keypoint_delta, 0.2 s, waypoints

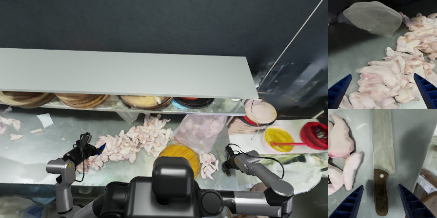R 465 1243 345, -4 98 17, 97 0 24, 57. L -392 1063 441, 32 59 74, 92 0 -40, 102. Camera 1280, 2 84 55, 100 -2 0

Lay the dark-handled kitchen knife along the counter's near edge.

R500509500508500501491501497
